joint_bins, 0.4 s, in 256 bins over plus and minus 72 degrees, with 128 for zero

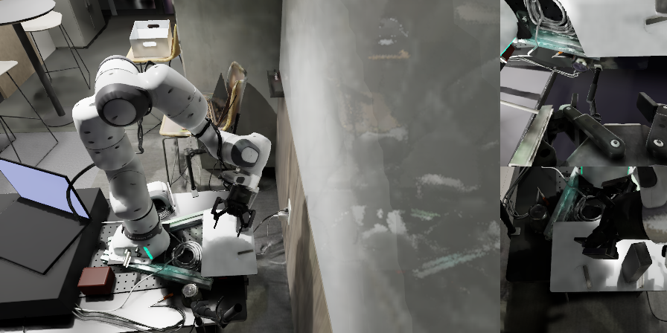R joints 18 -3 -5 -148 -33 104 133, 296 -64 200, -39 -62 -68, 92 -28 -28, 81. Camera 341 -699 1103, 4 73 -69, 100 -6 0

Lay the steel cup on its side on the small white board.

110 125 110 112 116 151 123 230
